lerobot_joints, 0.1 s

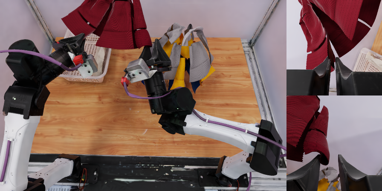R joints 66 85 69 57 41 -70, 287 -7 479, 84 24 49, -8 -83 55, 31. L joints -10 60 85 -29 29 70, 311 202 479, 78 -62 -5, -28 -27 -92, 7. Camera -161 -6 962, 50 3 -87, 3 -100 -2
{"right_j1.pos": 66.0, "right_j2.pos": 84.6, "right_j3.pos": 69.1, "right_j4.pos": 57.3, "right_j5.pos": 41.3, "right_j6.pos": -70.0, "right_grip.pos": 36, "left_j1.pos": -9.5, "left_j2.pos": 60.4, "left_j3.pos": 85.4, "left_j4.pos": -28.5, "left_j5.pos": 29.3, "left_j6.pos": 69.6, "left_grip.pos": 9}

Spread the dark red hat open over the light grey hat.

{"right_j1.pos": 66.1, "right_j2.pos": 84.8, "right_j3.pos": 69.3, "right_j4.pos": 57.4, "right_j5.pos": 42.1, "right_j6.pos": -70.0, "right_grip.pos": 35, "left_j1.pos": -9.3, "left_j2.pos": 60.3, "left_j3.pos": 85.4, "left_j4.pos": -28.2, "left_j5.pos": 30.0, "left_j6.pos": 69.5, "left_grip.pos": 0}
